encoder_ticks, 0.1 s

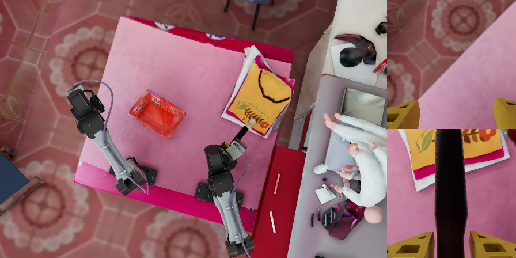R joints 32 34 42 -61 30 52, 184 -174 180, 70 -16 -70, -42 -88 -22, 23. L joints 48 69 86 -75 0 0, 179 390 286, 36 40 -85, 75 -66 0, 54. Camera -100 -104 1957, 18 5 -98, 27 -96 0
2407,2437,2523,1351,2391,2639,23,2598,2833,3022,1200,2047,2047,54

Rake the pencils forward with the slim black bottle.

2518,2472,2473,1385,2455,2705,0,2599,2833,3022,1200,2047,2047,55
